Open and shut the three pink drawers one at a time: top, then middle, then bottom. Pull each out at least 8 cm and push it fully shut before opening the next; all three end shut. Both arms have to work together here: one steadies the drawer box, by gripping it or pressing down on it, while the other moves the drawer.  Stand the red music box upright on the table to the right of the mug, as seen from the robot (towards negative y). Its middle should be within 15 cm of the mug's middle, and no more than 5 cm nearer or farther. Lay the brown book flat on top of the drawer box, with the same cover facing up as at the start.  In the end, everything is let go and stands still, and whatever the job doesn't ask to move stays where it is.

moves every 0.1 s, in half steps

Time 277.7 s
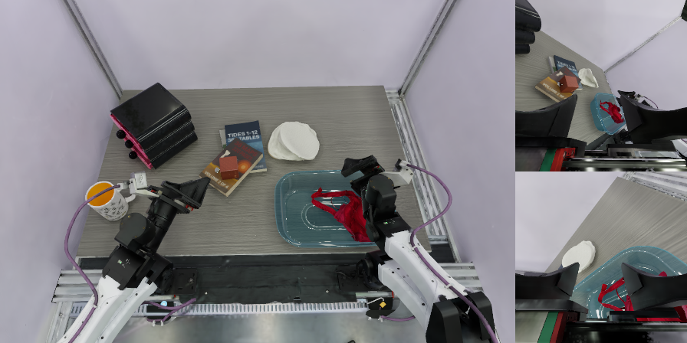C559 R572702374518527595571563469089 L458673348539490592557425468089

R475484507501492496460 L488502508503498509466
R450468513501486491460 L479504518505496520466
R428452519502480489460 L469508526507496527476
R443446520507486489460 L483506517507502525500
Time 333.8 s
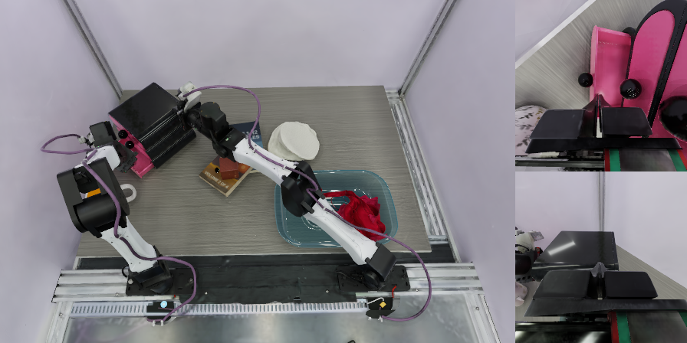C559 R427687423423494564564500577000 L386725395474581553561471574000

R503594497482500479500 L488506485481526500500
R504594499482500479500 L491508480478526499500
R503594497482500479500 L490510476478526499500
R503594497482500479500 L489510474478526497500
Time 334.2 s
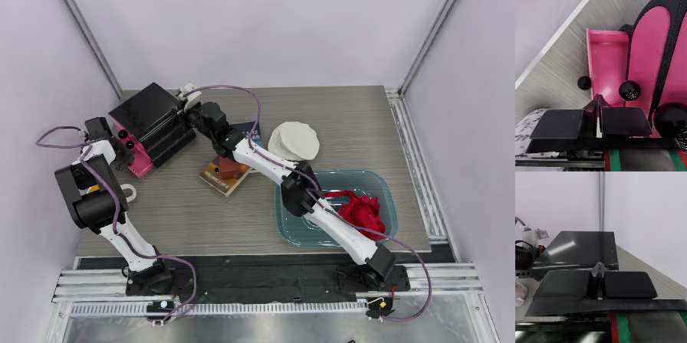C559 R427687423423494564564500577000 L385724394478584550569477568000

R503594497482500479500 L489512474476526498500
R503594497482500479500 L490512476476528498500
R503594497482500479500 L490512476476528498500
R503594497482500479500 L489512474476528498500
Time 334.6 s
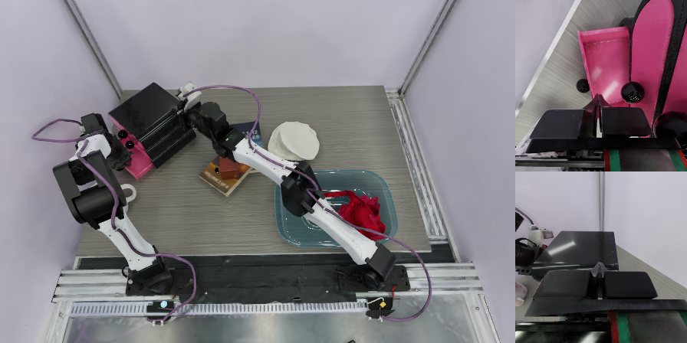C559 R427687423423494564564500577000 L383725393483588544577484561000

R503594497482500479500 L488510472476528498500
R504594499482500479500 L491510475482520496500
R504594499482500479500 L497508478486514496500
R503594497482500479500 L499508479492506494500
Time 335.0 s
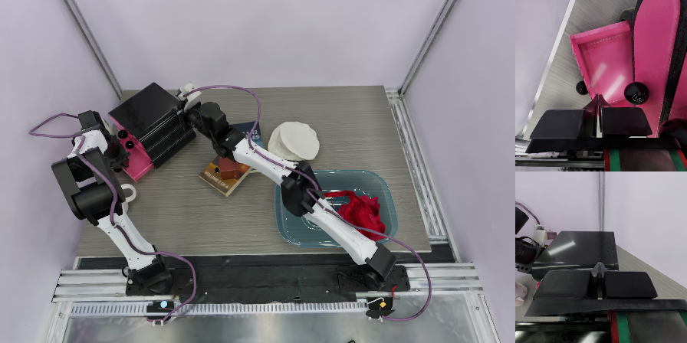C559 R427687423423494564564500577000 L382725392486591540583488555000

R503594497482500479500 L500508481494504494500
R503594497482500479500 L499508484494502496500
R503594497482500479500 L499508485494502496500
R503594497482500479500 L499508485494500496500
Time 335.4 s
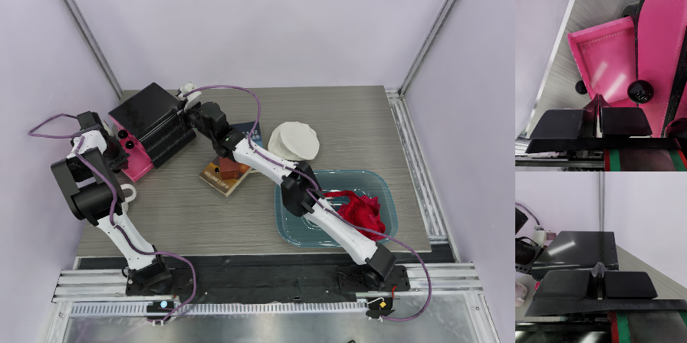C559 R427687423423494564564500577000 L382725391487591539583489554000

R503594497482500479500 L501506491
R503594497482500479500 L502504495
R503594497482500479500
R503594497482500479500
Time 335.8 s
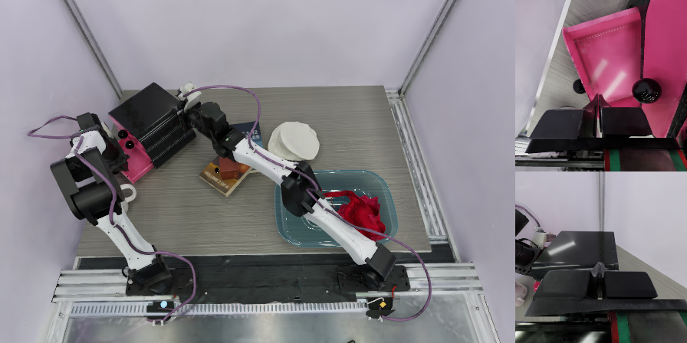C559 R427687423423494564564500577000 L382726390488592537583489554000

R503594497482500479500 L499498504
R503594497482500479500 L499498504
R503594497482500479500 L499498504
R503594497482500479500 L499498504
R503594497482500479500 L499498504
R503594497482500479500 L499498504
R503594497482500479500 L499498504
R503594497482500479500 L499498503
R504594499482500479500
R504594499482500479500 L501490502497502499500
R503594497482500479500 L502482499495506498500
R503594497482500479500 L504476499492508496500
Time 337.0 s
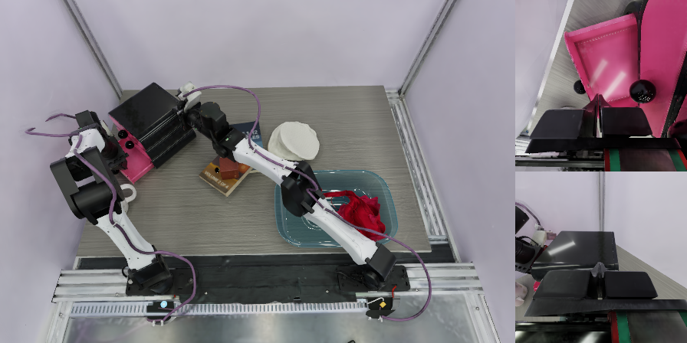C559 R427687423423494564564500577000 L381724391488592537583489554000

R503594497482500479500 L507476491488510496500
R503594497482500479500 L512478485485512495500
R503594497482500479500 L512482481483512493500
R503594497482500479500 L516482480481512494500
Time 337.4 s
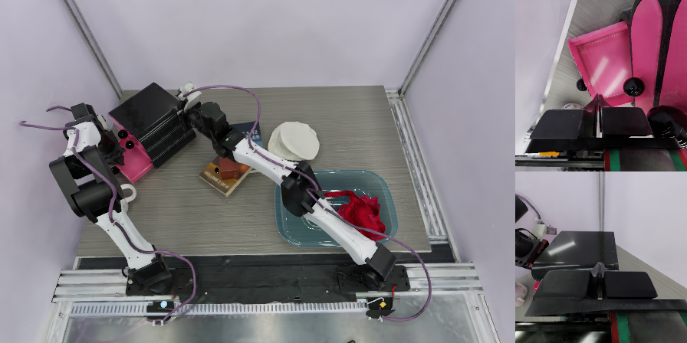C559 R427687423423494564564500577000 L380719391490594533585491551000

R503594497481500477500 L516482480480514492500
R503594497482500479500 L516482480480514492500
R503594497482500479500 L515482478480514492500
R504594499482500479500 L513482470483512493500
